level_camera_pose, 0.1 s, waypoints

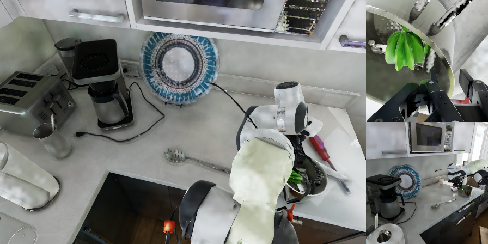R 468 715 403, 39 88 -29, 16 24 96, 36. Camera 798, 0 77 64, 100 0 0
R617679351539588471516524596036

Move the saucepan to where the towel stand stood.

R617678351539588471515525596036
